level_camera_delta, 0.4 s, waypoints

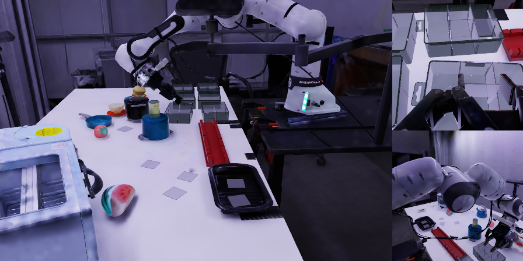R -78 448 1449, 77 63 -8, -6 -5 -100, 49. Camera 534, 0 38 92, 100 0 0

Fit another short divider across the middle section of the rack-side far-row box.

R496516500502500501486
